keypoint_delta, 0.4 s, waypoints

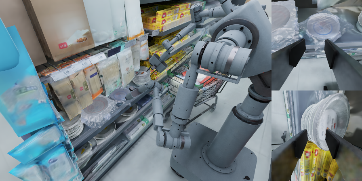R 129 701 1185, -47 83 30, -70 -55 46, 43. L -54 737 873, -47 74 49, 71 0 70, 46. Camera 850, 0 61 79, 100 0 0

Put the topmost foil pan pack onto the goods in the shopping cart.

R495512504502503498495498501 L472446466515532461529531460
